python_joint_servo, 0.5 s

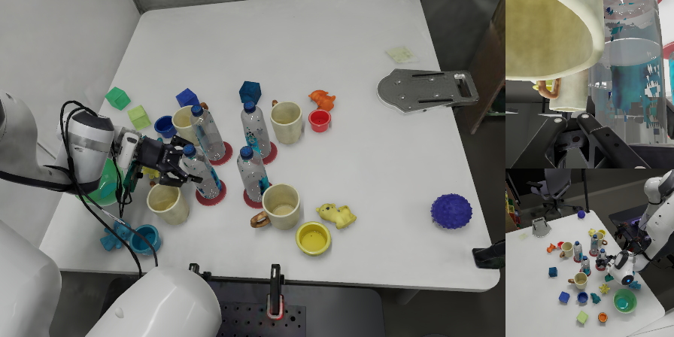R joints 58 52 -27 -107 -24 115 145, 484 106 123, -3 -84 -54, 100 -4 0, 63. Camera 16 -196 856, 53 18 -83, 8 -98 -17
arm.servo_j([1.012, 0.914, -0.473, -1.859, -0.426, 2.011, 2.538])
arm.gripper.move(0.063)

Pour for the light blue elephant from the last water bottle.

arm.servo_j([1.013, 0.904, -0.473, -1.868, -0.426, 2.010, 2.539])
arm.gripper.move(0.023)
